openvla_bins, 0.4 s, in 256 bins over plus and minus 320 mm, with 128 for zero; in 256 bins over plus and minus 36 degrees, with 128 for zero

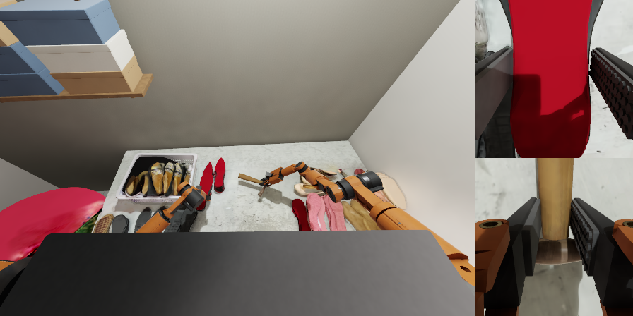R 166 163 1076, -46 38 80, 34 -76 56, 21. L -200 231 916, 2 36 93, 99 9 -6, 54. Base. Camera 1047, 0 -60 -80

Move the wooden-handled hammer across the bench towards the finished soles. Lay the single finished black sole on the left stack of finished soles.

128 130 131 128 131 131 0 127 122 135 128 128 128 50 128 128 128
